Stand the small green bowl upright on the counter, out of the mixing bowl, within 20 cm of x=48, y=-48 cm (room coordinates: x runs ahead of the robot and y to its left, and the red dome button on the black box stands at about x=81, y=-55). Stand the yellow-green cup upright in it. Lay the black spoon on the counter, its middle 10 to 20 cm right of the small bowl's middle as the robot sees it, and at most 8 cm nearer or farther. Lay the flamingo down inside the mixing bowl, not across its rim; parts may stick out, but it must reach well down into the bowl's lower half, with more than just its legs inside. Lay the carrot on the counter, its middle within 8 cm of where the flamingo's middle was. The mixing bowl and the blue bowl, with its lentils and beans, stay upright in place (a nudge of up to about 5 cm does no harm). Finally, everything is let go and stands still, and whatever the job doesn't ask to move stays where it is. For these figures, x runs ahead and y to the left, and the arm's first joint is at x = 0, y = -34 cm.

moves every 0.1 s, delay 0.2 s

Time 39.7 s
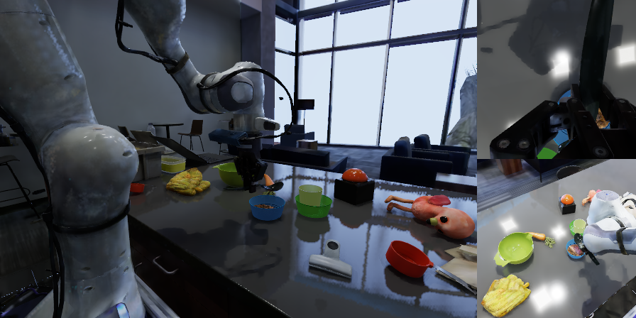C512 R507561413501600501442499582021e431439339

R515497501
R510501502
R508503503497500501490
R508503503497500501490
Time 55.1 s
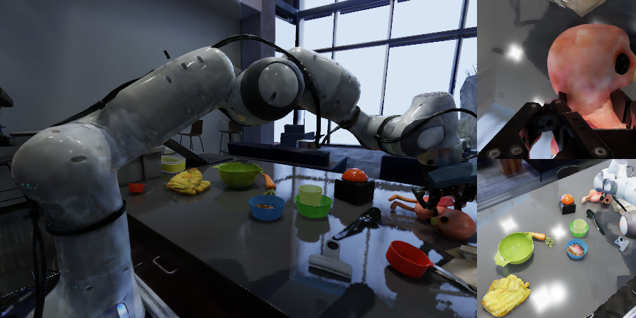C512 R644580399533594508409530528046e508497367

R497510502
R497510502
R495500502
R492490501
R489473500
R485456499
R479441499
R474431498
R466432502
R460437507
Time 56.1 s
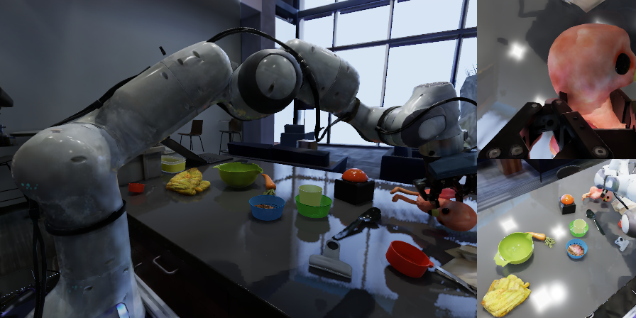C512 R644572399534594508409530528045e507493366

R459453511
R460467512
R467481507
R475490502
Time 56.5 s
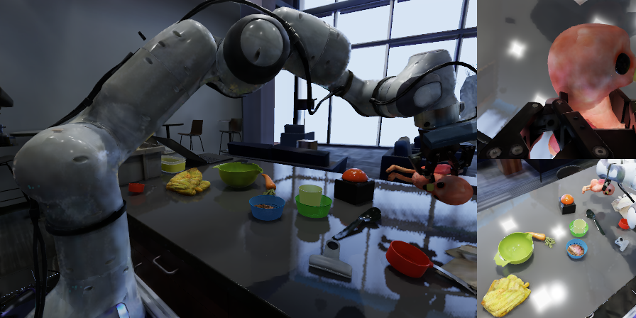C512 R638555401533594509409530528044e501481366

R482493498
R487493496
R489492497
R490490498
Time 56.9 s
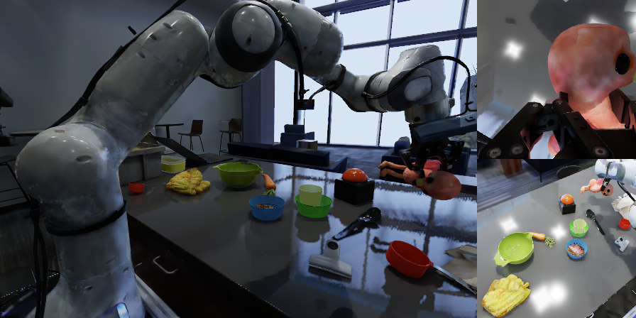C512 R634554403532594509408528528044e498477366

R490491498
R491495499
R493500499
R497504499
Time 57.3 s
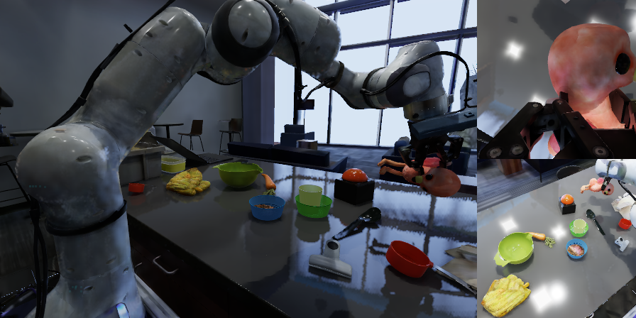C512 R633551402532594509408529528044e497475366

R500506499
R502504500
R503502500
R504500501
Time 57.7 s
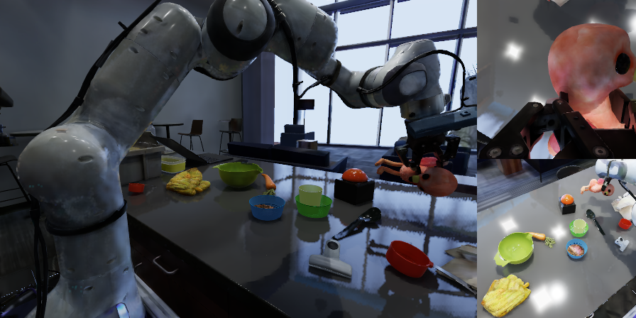C512 R630551402532595508408528528044e495473366

R504500501
R504500501
R504500501
R504500501
R504500501
R504500501
R503500501
R503501501
R502501500
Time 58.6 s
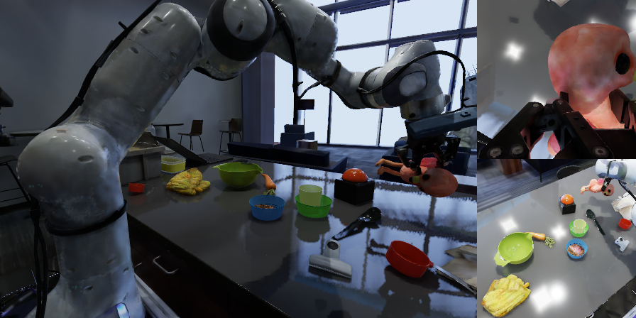C512 R631551402532594508408528528043e495473366

hold
hold
hold
hold
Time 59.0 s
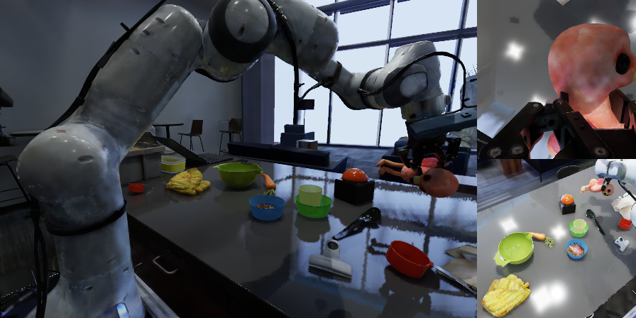C512 R632551402532594508408529528043e496473366

hold
R498488500
R498477500
R496456501
R494439501
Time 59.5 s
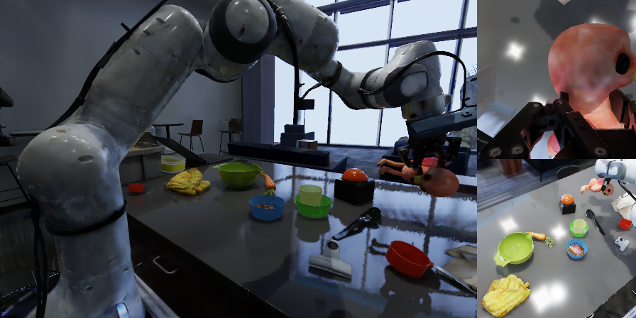C512 R632550402532594508408529528043e496473366

R480431510501500501490
R466429520502499502490
R448448534504499502490
R433468545506498503490
